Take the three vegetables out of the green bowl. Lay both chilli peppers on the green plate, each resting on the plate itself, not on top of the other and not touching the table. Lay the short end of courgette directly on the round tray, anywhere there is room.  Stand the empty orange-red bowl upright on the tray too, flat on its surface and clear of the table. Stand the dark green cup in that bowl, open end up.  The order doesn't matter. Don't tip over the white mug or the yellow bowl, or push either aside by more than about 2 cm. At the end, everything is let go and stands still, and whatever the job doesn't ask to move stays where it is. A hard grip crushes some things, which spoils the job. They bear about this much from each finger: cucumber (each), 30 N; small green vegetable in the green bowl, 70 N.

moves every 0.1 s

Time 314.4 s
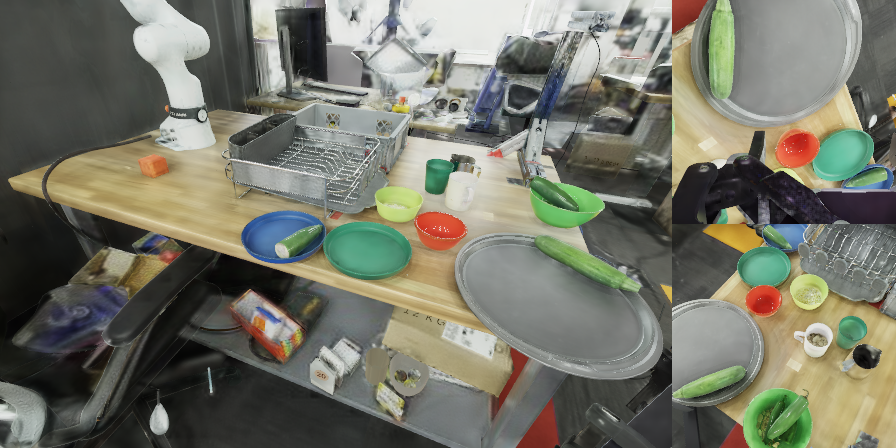C533 R613526360471596499426477437088e657430247

R506509513501499499470
R511519526502497498470
R520533548504495497473
R527545565505493496483
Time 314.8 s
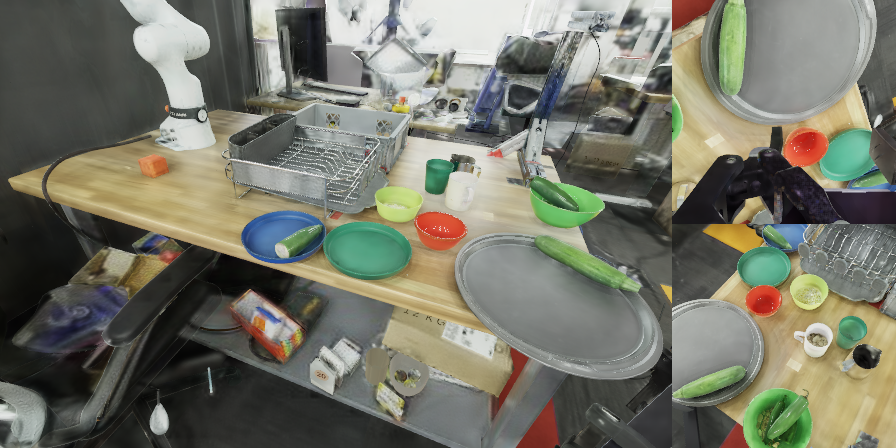C533 R616531365471596501427479434062e655428253

R532553577505492495493
R533557584505491494500
R534559588505491493500
R535559590506491492500
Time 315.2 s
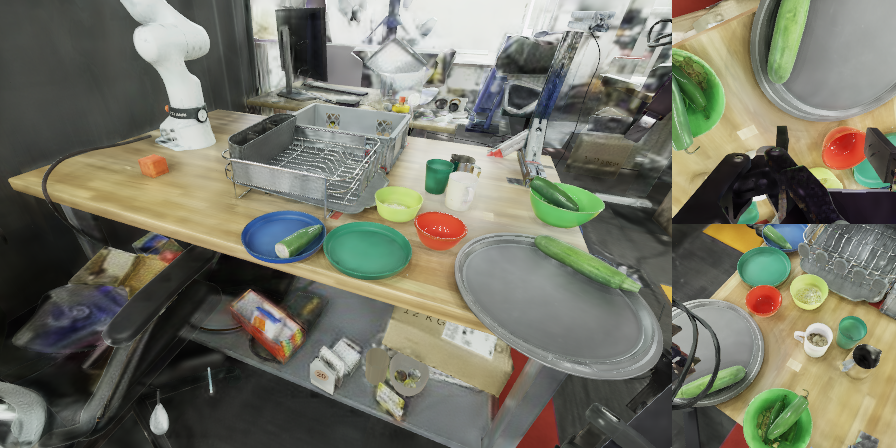C533 R625546385472596504432484428059e645425278

R536560591506491491500
R537560591507490490500
R537560590507490490500
R537560588506490490500
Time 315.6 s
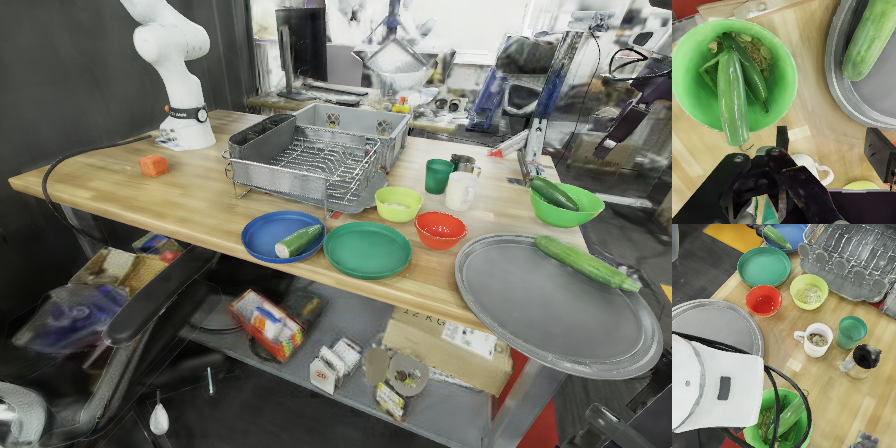C533 R634561408478597508437493422059e627432305

R532553577505491492500
R526545566505493494500
R516529546504495497500
R508514530503497499500
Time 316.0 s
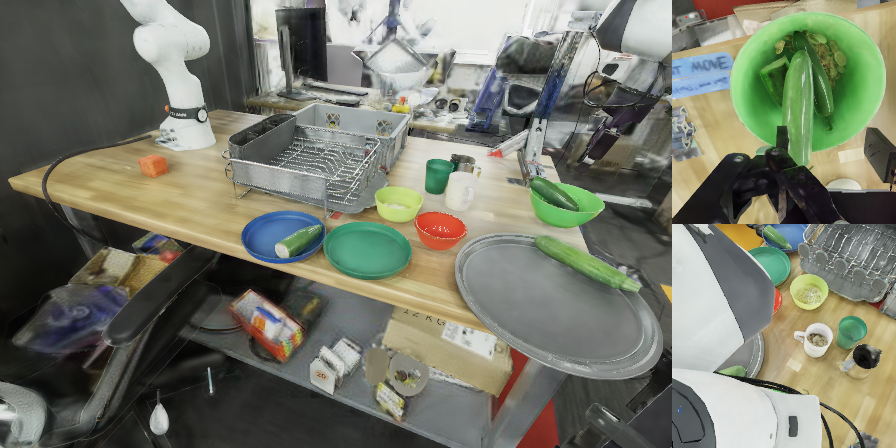C533 R642575424484598510442499419059e620444323

R502503518502498500500
R499497512
R497495508502499502500
R498497505
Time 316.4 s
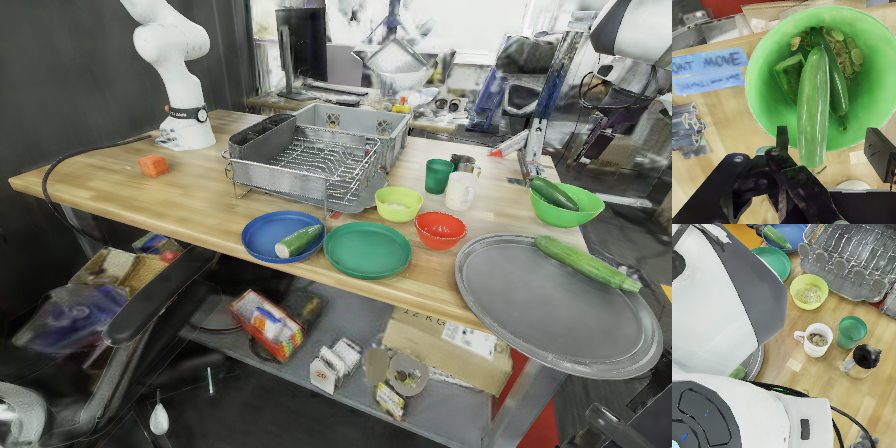C533 R642575427485598511443500418059e619446326

R498498503
hold
hold
hold
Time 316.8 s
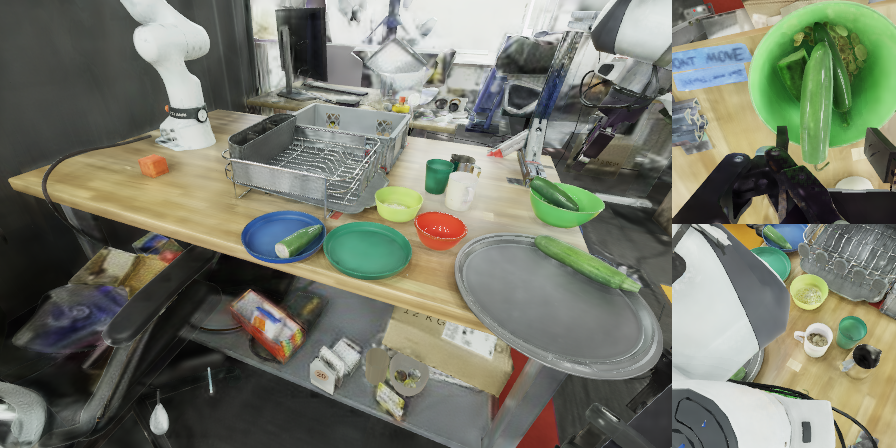C533 R642575428484598512443500418059e620446326

R498500499
hold
hold
hold
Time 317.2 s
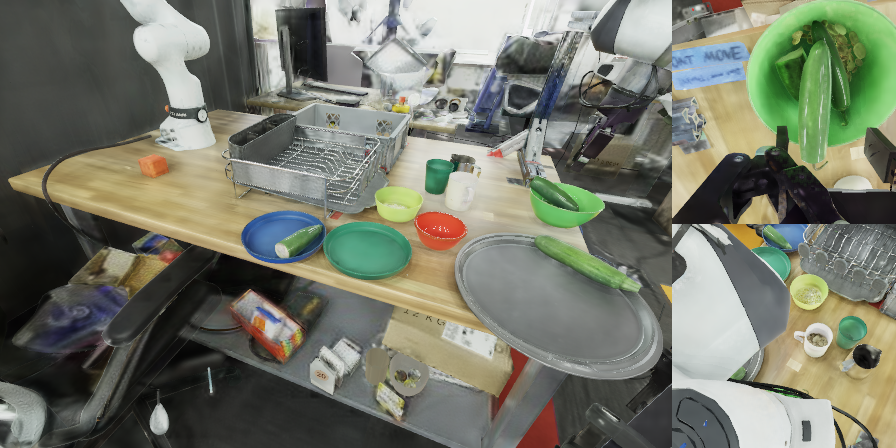C533 R642575427484598511443500418059e620446326

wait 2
R497514501500499500500
R494529503500497500500
R492542505
R494550507500498498500
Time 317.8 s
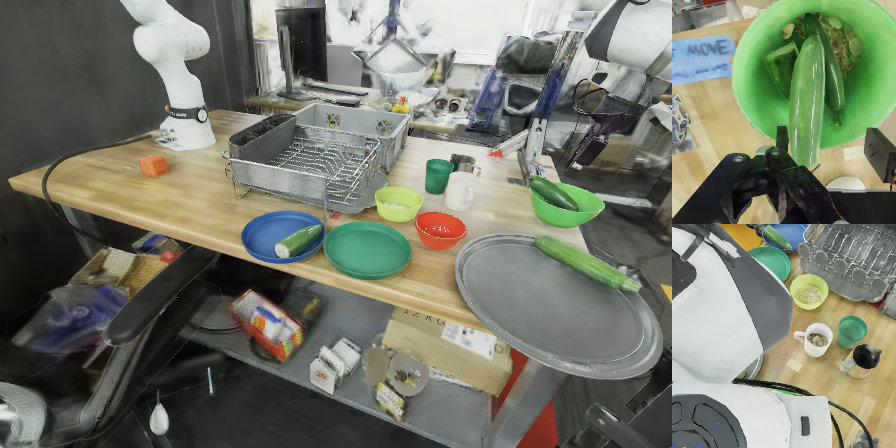C533 R639580427480598510445498416059e620448328

R498549510501499497500
R500544511501499496500
R501537512502500496500
R502532512502500496500
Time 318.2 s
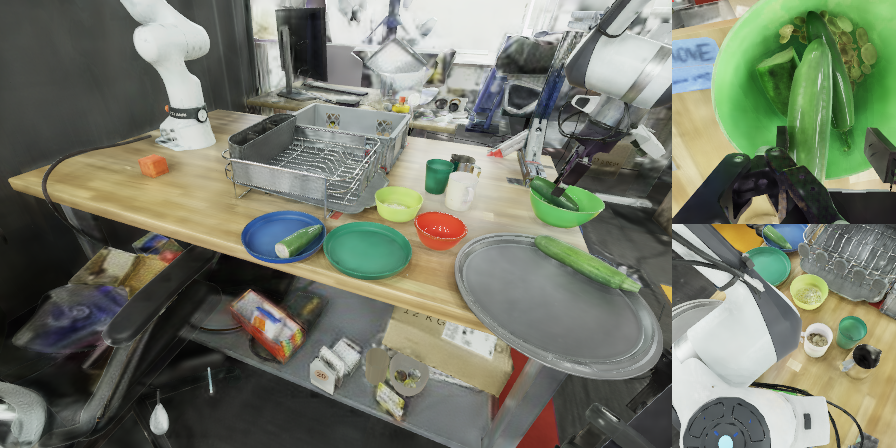C533 R636592427481598509446497416059e618455334

R503522510502500497500
R505514509502500497500
R506508507502501497500
R506504507503501497500
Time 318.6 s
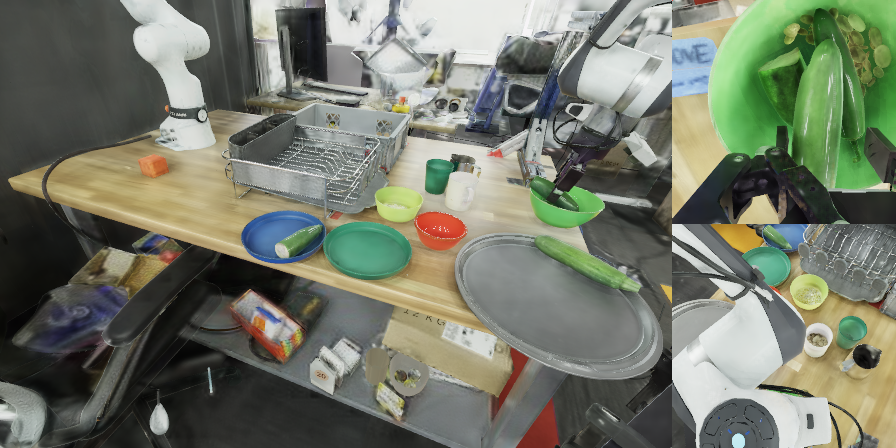C533 R636596429481598509446497416059e618458336

R505504505503501497469
R505504505502501497469
R504505502501500498471
R503505501501500498482
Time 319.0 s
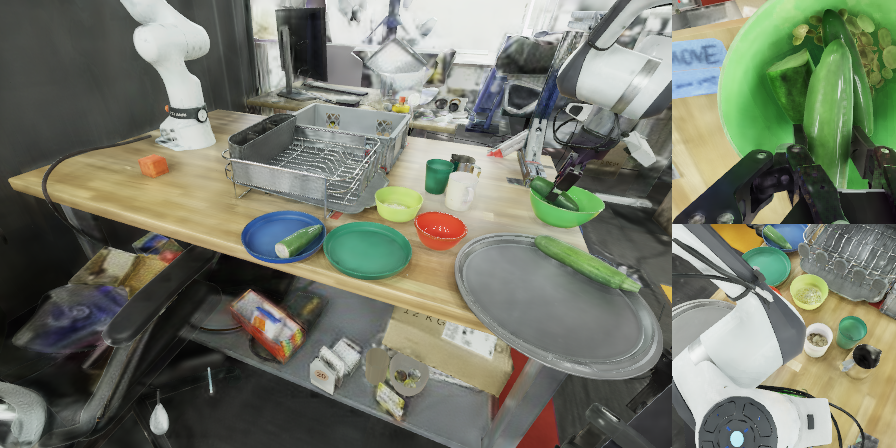C533 R637596430483598510446499416032e618458336

R502503501501500499492
R501502500
hold
hold
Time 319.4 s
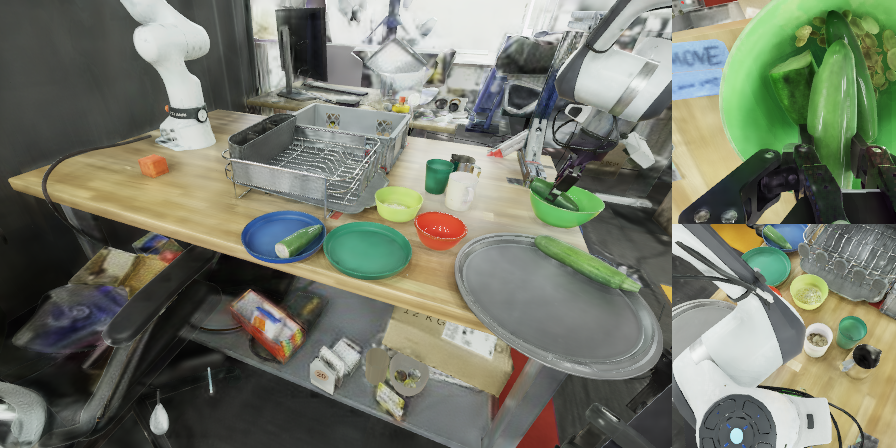C533 R637597430483598511446500416028e618459336

R502489498
R504478497
R507461496
R509445494
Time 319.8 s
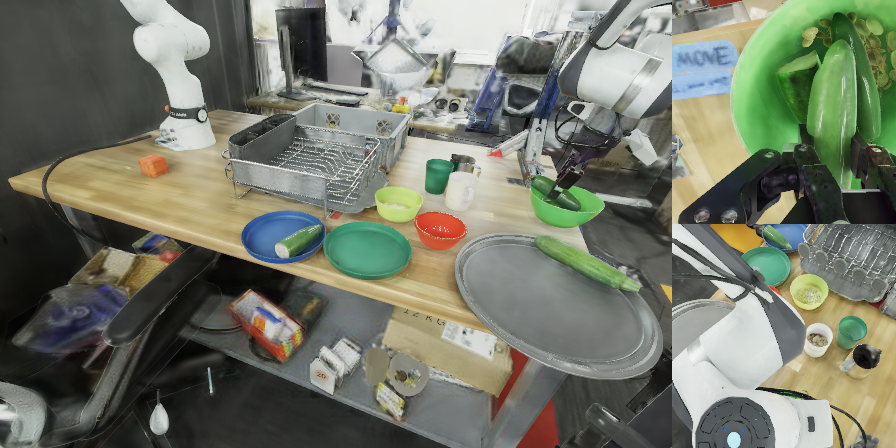C533 R639594432484598513446502416028e618457335

R507439490
R503439484497500501500
R498456480496501502500
R495472479495501502500
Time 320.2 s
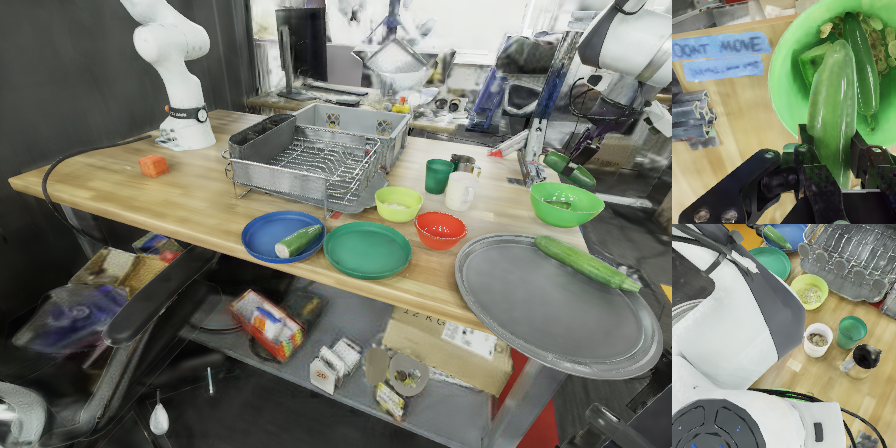C533 R642580433484598515447504415028e620451331

R494485479495501502500
R495492480495501501500
R495493482495501500500
R495492484495501500500
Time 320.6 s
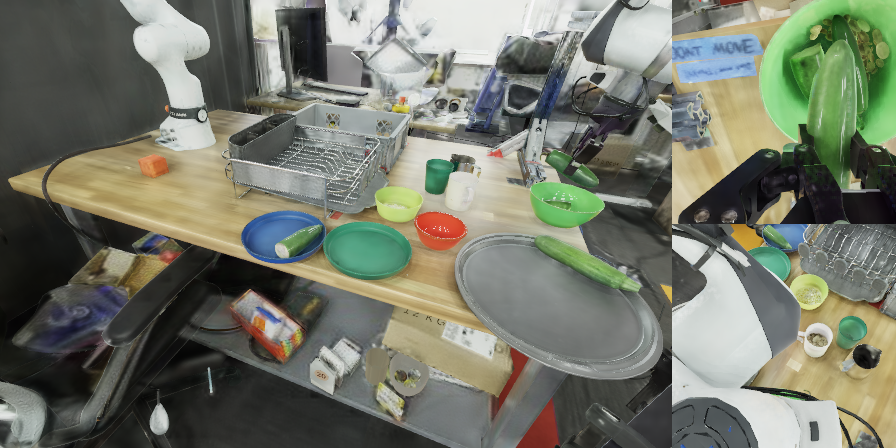C533 R642579431484598513447502415028e620449329

R495491487496501501500
R497492492
R499494495
R501497498
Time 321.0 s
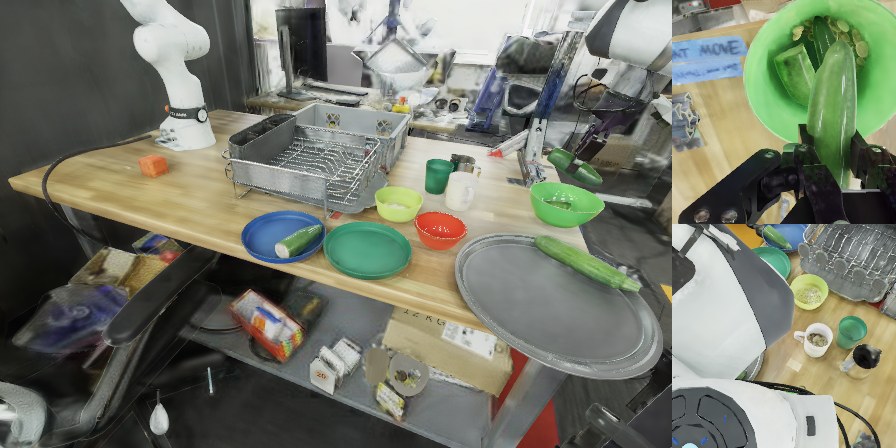C533 R641577428483598510446500416028e620447327

hold
R500502501
R500503502
R500503502
R500502503
R500502503
R500502503
R500502503
R500502503
R486504498500500498500
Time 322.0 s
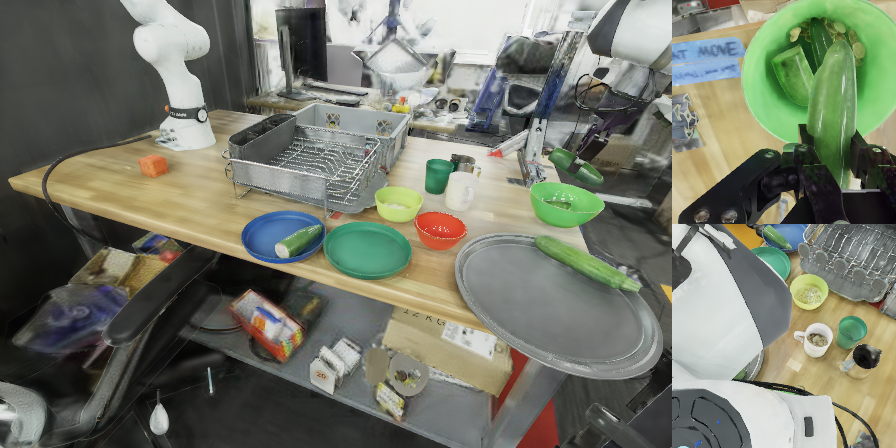C533 R640576427483598510446499416028e620447326

R471506494
R448508486498500496500
R431510480498500494500
R421510476498501493500
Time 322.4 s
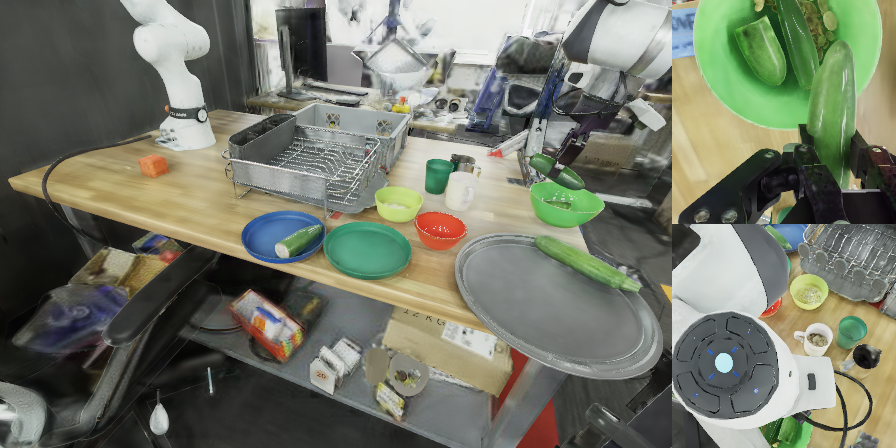C533 R625579424486599506447497415028e614447325

R417508473499501492500
R418507471499501493500
R420505471499501493500
R423505472499501494500
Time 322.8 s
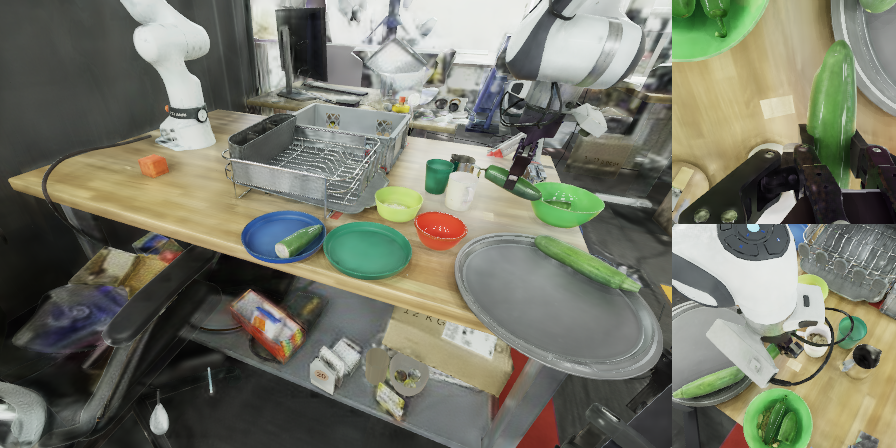C533 R597583415493600502447498415028e603447319

R424505474499502494500
R424506476499502494500
R424509477499502493500
R423511479498501493500
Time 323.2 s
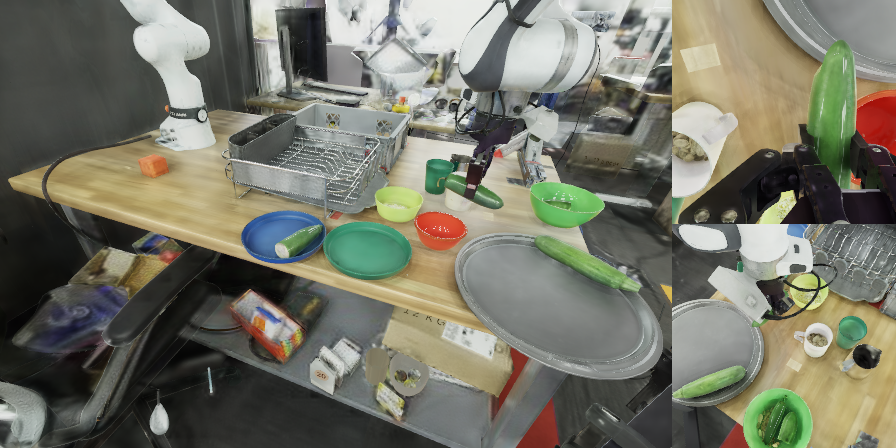C533 R572584406498600500447499415028e594448313

R421512480497501493500
R420513482497501493500
R419513483497501493500
R419516484497501493500
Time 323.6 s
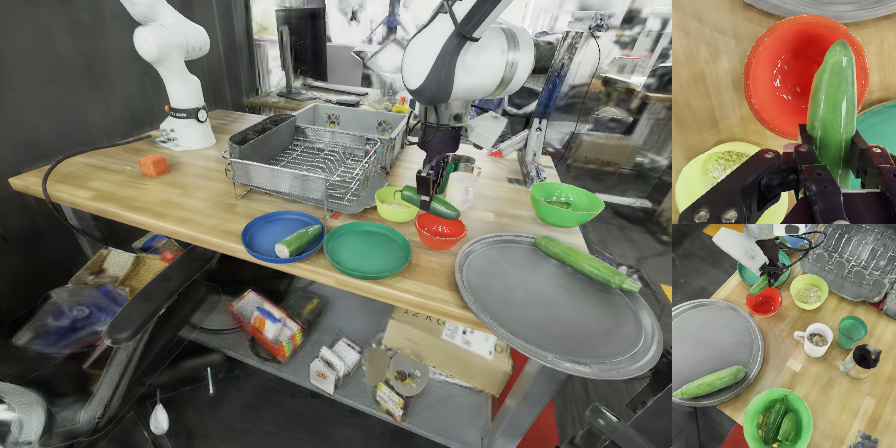C533 R547586397504600497447499415028e584453309

R419520485497501493500
R431531489496501492500
R443542493496501492500
R466548501497501493500
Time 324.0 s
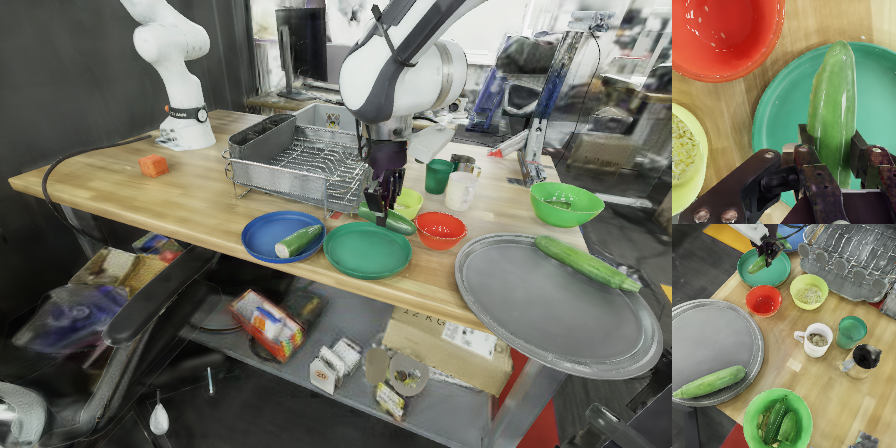C533 R526593390510599493446499416028e575463309

R483549507499501495500
R495541510499500497500
R498532509
R497518508
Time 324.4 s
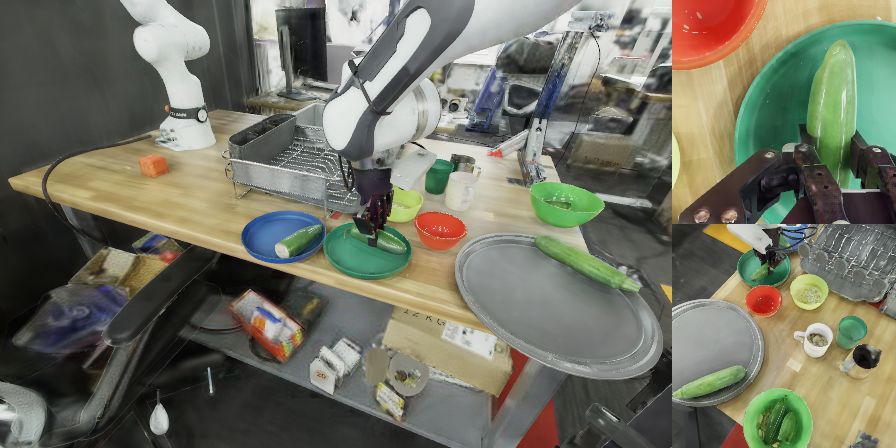C533 R525605391514599492447501415028e571474312

R496509506
R495503505
R495502503
R496502502
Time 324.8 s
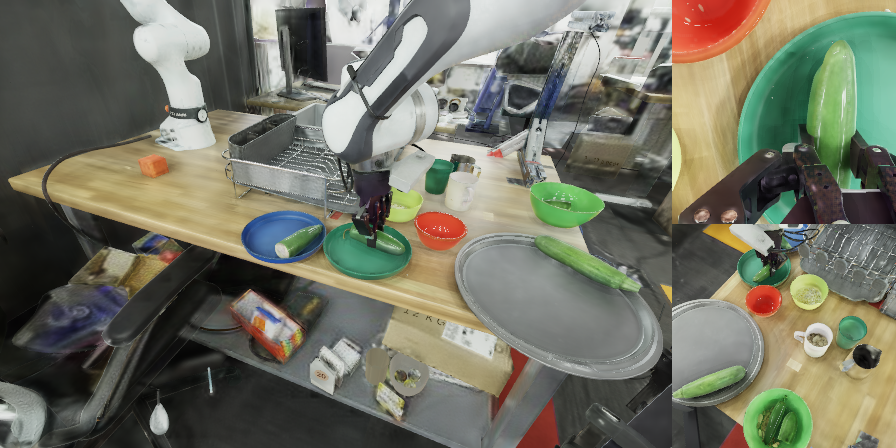C533 R524606392514599492447501415028e570475313

R497503501
R498503501499501500517
R499503501499501500517
R499502500499501500515
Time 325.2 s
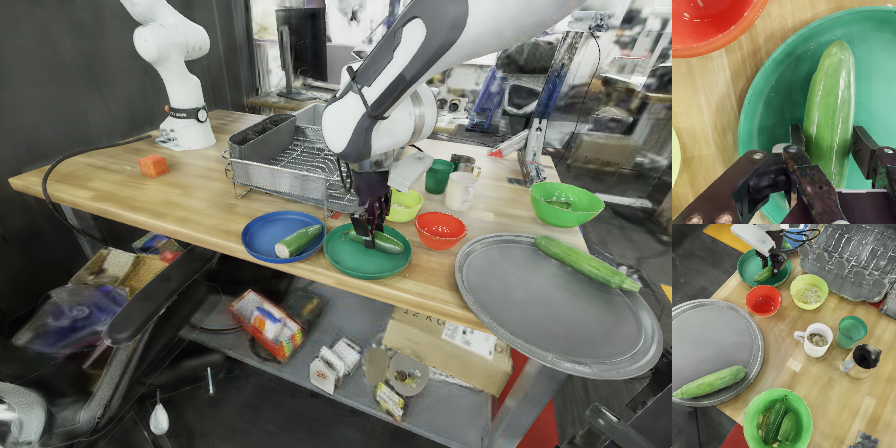C533 R524606393514599492446501416042e571476313

R499501499500501500505
R499501498
R499500498
hold
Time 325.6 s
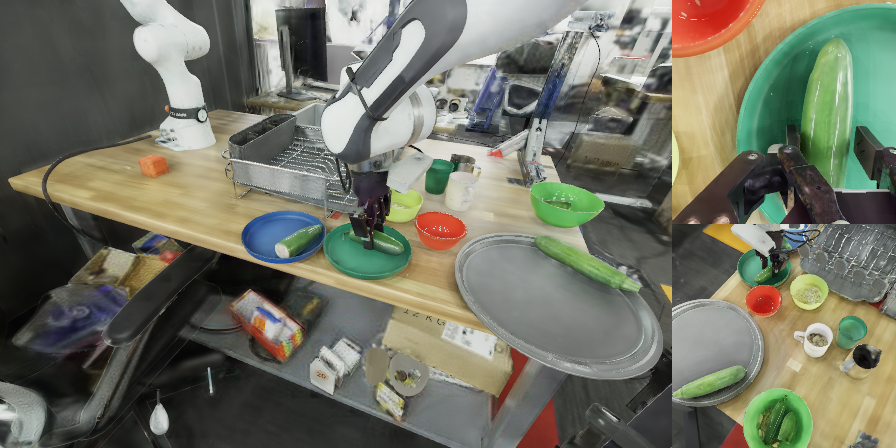C533 R523607393514599492446500416045e570476313

hold
hold
R498485500
R497471502
R504449504500497501500
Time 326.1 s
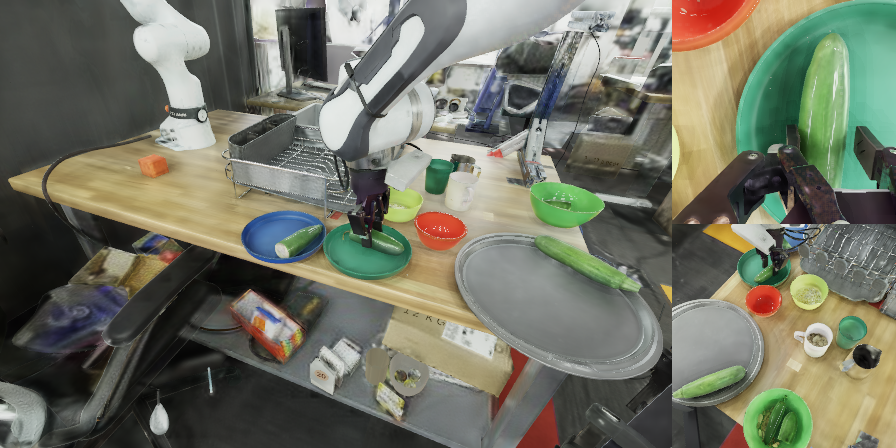C533 R522605393513599492446500416045e571475313

R513431506500496502500
R541432510500494503500
R568441512500492503500
R592462511499491503500
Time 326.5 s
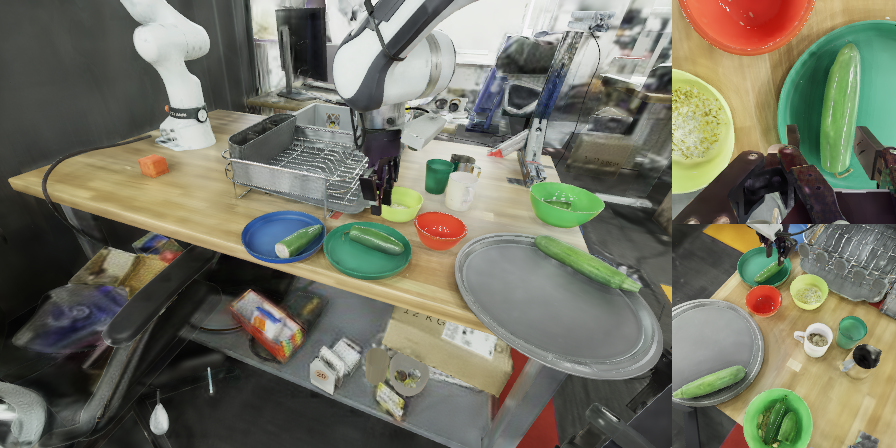C533 R530588399510599493448500415045e577465313

R602479510499491503500
R603490510500490504489
R601494509501490504489
R597493509502490505491
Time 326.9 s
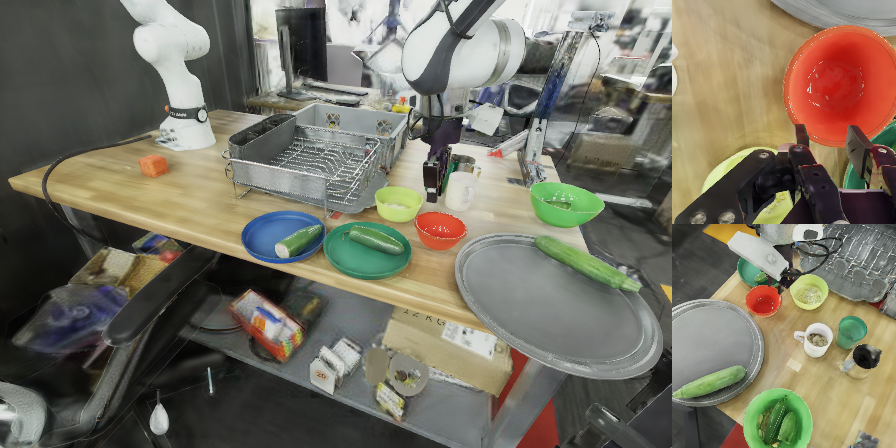C533 R559585406508599492452496412034e588455316

R595491510503490505500
R593490510503490505500
R592489511503490505500
R591489511503490505500
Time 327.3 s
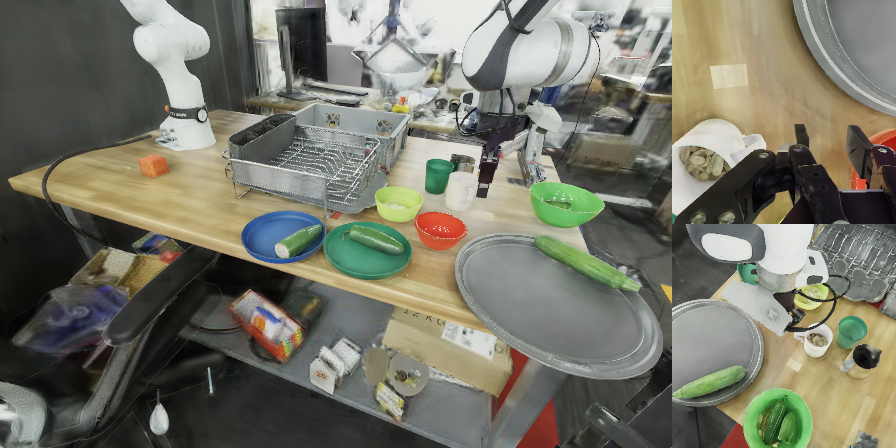C533 R587585412505600492458495409034e599450320

R590490512503490505500
R588491513503490505500
R587491514503491506500
R583492515503491506500
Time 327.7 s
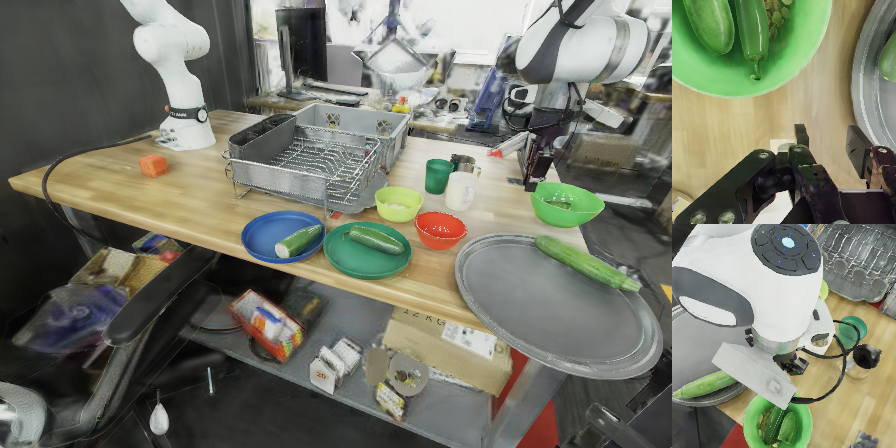C533 R616584417502600493464494407034e610449325

R580492516503491506500
R566493515503492505500
R552493514503493505500
R528495510502494504500
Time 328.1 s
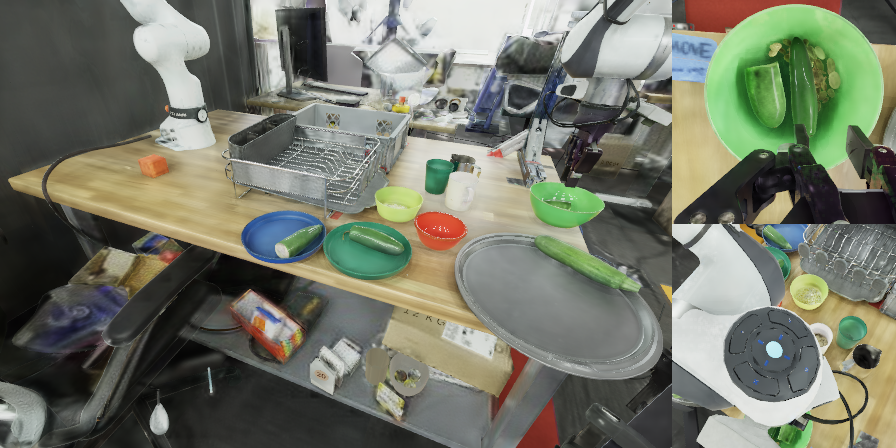C533 R639582421499600495468495406034e619449328

R509497506501495503500
R497499503501495502500
R494500502501496502500
R495501501500496501500
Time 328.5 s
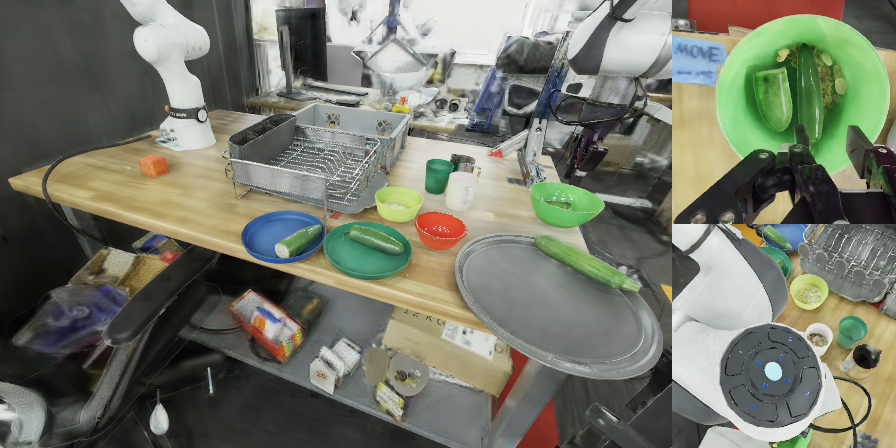C533 R639582422498600495469495405034e621449329

R499500501501497501500
hold
hold
hold
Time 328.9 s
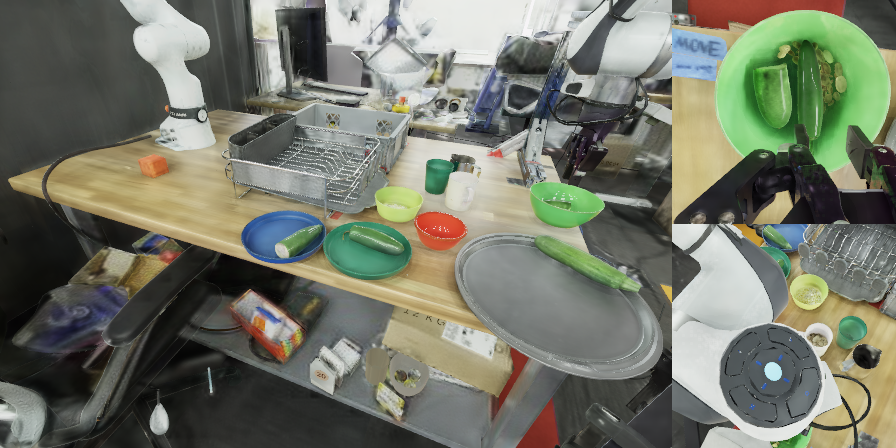C533 R639582422497600495472495404034e621449329

hold
hold
hold
hold
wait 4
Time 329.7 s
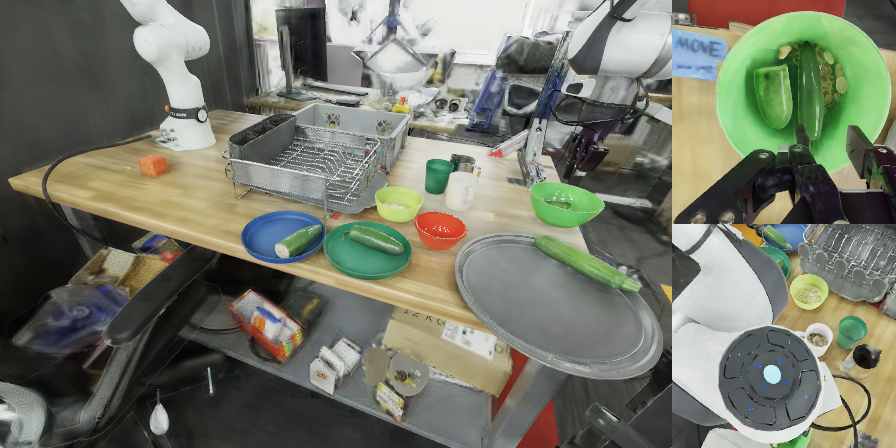C533 R639582422497600495472495404034e621449329

R500516500500498500500
R500533499500497500500
R501545498500496500500
R503553497499496499500
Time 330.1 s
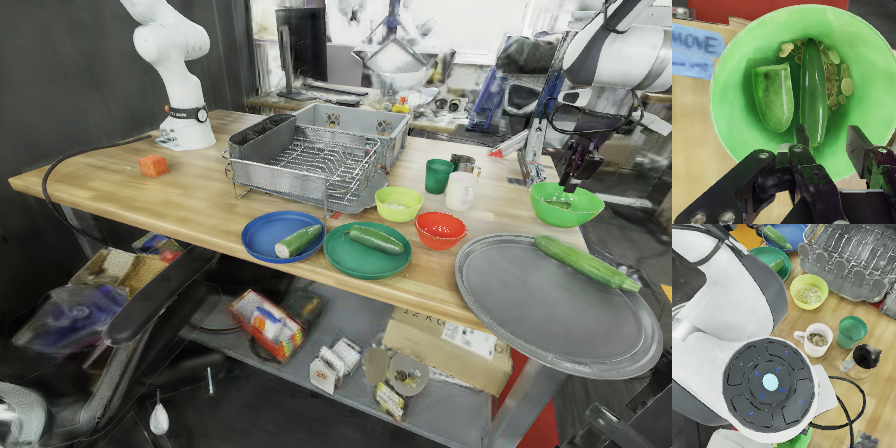C533 R639589422496600496474495404034e621452331

R503550498499497499500
R502544501
R501531502
R500521501
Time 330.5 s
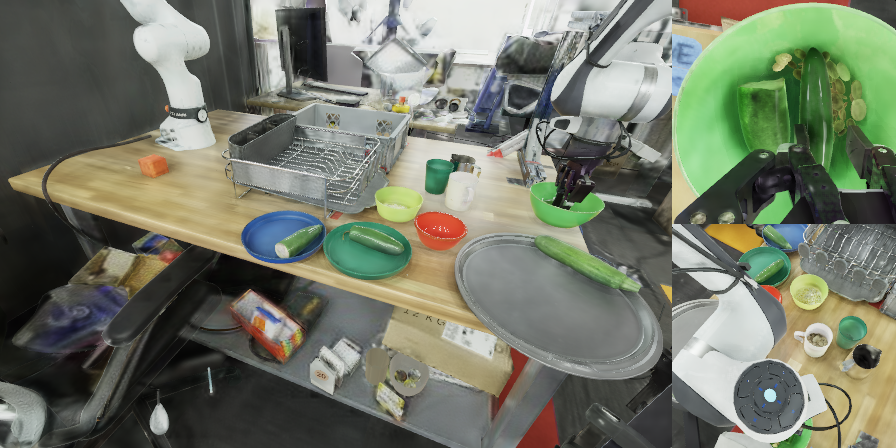C533 R639601420497600495475494403034e621458336

R500516501
R500516501
R500513501
R501510501
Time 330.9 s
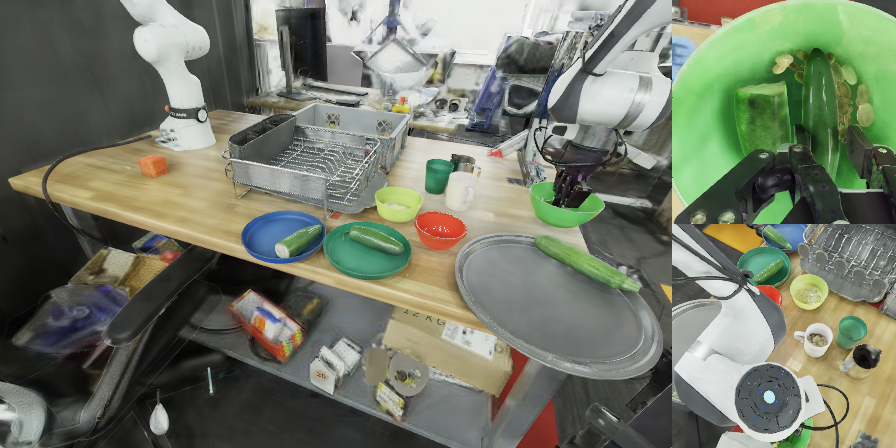C533 R639604420497600495476495403034e621460338

R501507501
R501505501
R501505502
R501504502
R501504501
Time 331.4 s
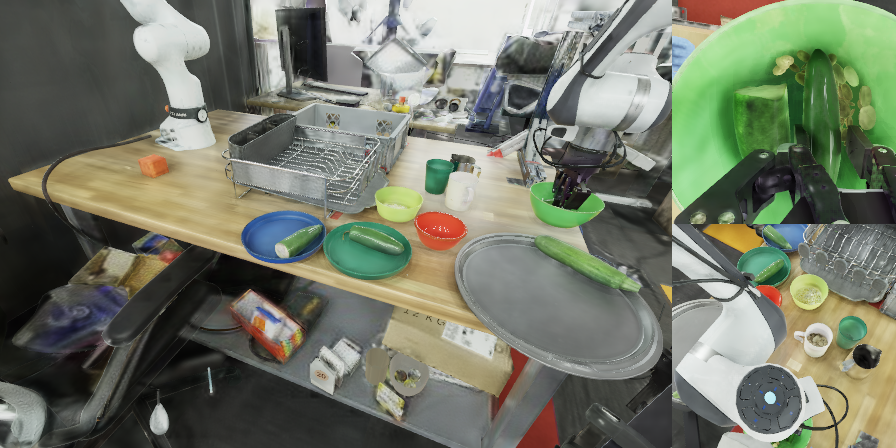C533 R639605420497600495476495403034e621460338

R501503501
R501502501
hold
R501501502500500500484
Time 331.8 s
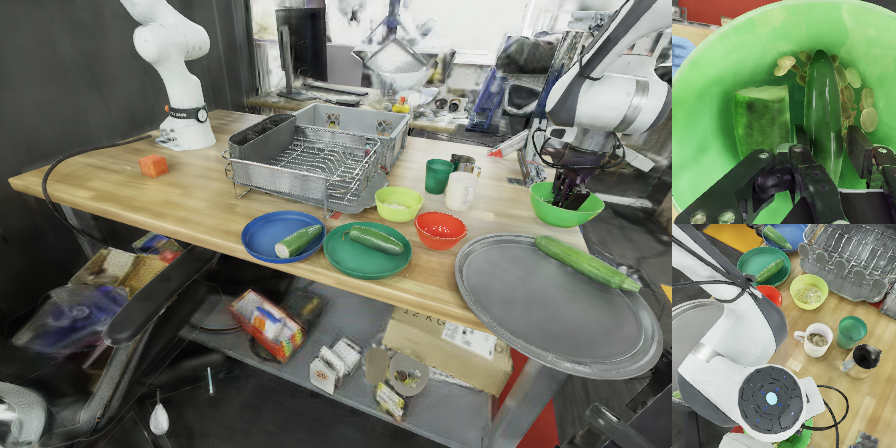C533 R639605421497600495476495403032e621461338

R501501503500500500484
R501501502500500500487
hold
hold
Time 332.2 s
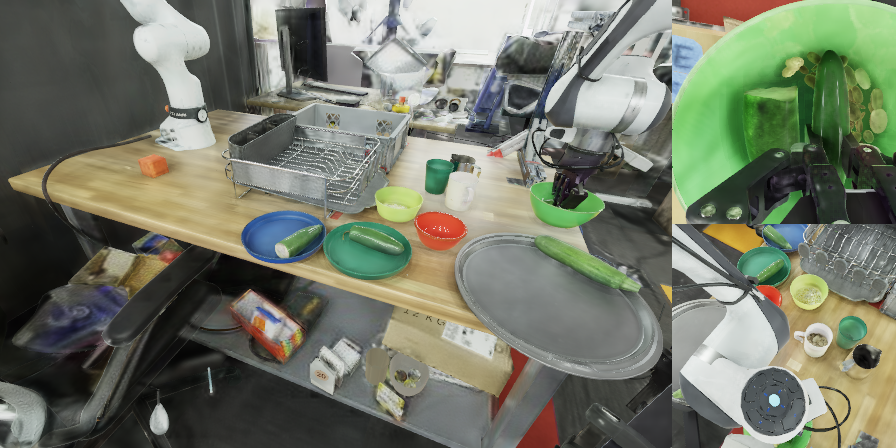C533 R640606422497600496476495403018e621462339

hold
R499486498
R499474498
R499453498
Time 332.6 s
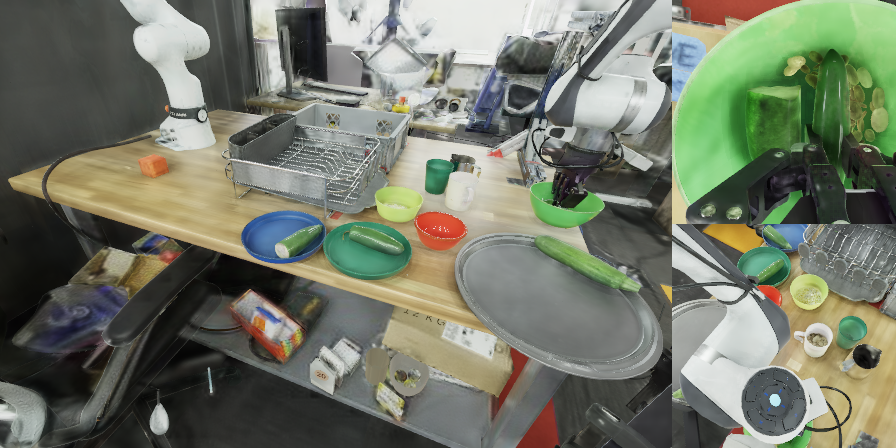C533 R639605423497600496476496403018e621461338

R500434496
R499428493
R499429488
R498449483497502499500
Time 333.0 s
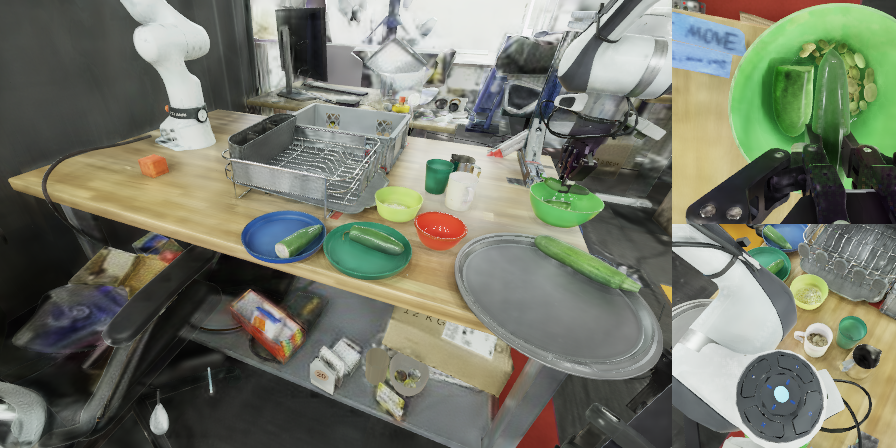C533 R640588427496600499478498403018e622454333

R498470479496502498500
R499486478496502498500
R500494479496502498500
R500495482496502498500
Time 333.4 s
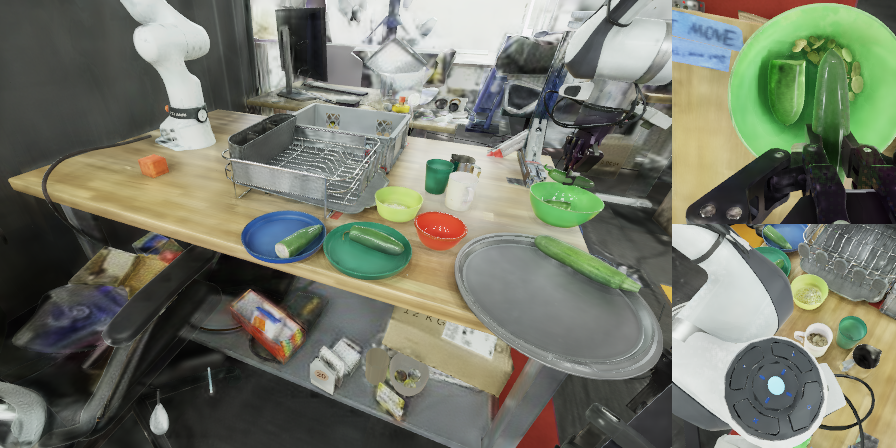C533 R639584425496600498477497403018e622450330

R501493484497502498500
R500491487497501498500
R499491490
R499493494
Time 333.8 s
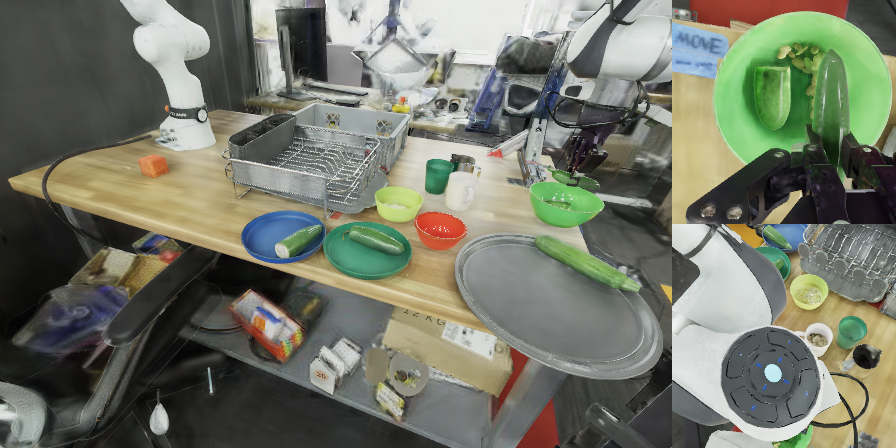C533 R639583422498600495476495403018e622449329

R500496498
R501500500
R501502501
R501503502
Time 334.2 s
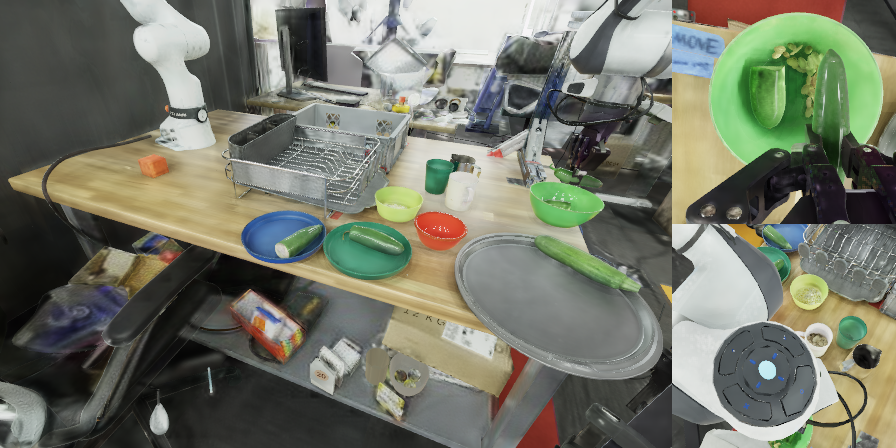C533 R639581421497600495476494403018e622448328

R500503502
R500503503
R500502503
R500502503
R500502503
R500502503
R486503498501501500500
R471504493501502500500
R448506485501504500500
